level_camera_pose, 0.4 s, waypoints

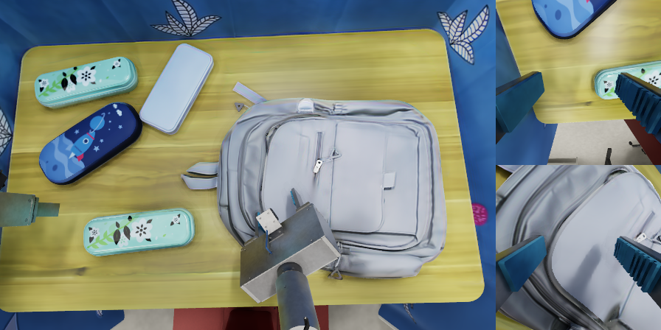R 40 580 24, -3 82 57, 79 -33 52, 74. L -390 513 22, 1 100 2, 100 -1 -6, 74. Camera 654, -3 98 18, 100 3 0
R510645256497582557579467552074 L403628255501600502600499494074

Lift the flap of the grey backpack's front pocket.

R510646256496582558579467551074
